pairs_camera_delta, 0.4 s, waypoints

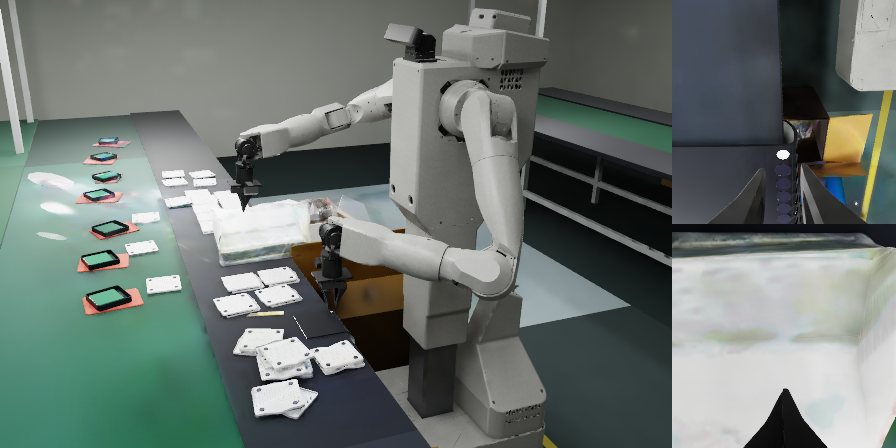R -312 -53 2228, -8 95 32, -93 5 -36, 0. L -11 222 1855, -1 93 36, 95 -11 29, 22. Camera 876, 0 -94 -34

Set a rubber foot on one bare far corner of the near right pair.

R: position x=-1 y=-1 z=-2 rotation rx=-0.3 ry=-0.2 rz=-0.2 | L: position x=+3 y=+22 z=-3 rotation rx=-0.4 ry=-0.4 rz=+0.0 grip=+1
